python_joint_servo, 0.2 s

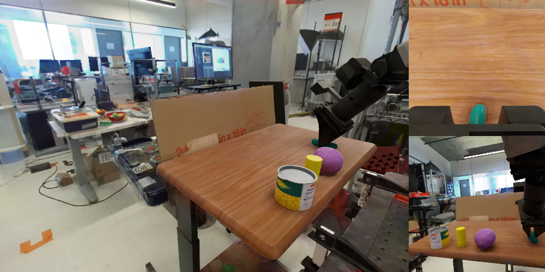R joints -24 126 91 -18 -17 -22, 489 -186 15, 64 3 -77, 6 -100 1, 15. Camera 260 439 240, 75 -57 -33, -61 -80 -1
arm.servo_j([-0.427, 2.206, 1.588, -0.315, -0.297, -0.391])
arm.gripper.move(0.015)

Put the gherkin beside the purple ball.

arm.servo_j([-0.429, 2.123, 1.590, -0.395, -0.337, -0.447])
arm.gripper.move(0.000)
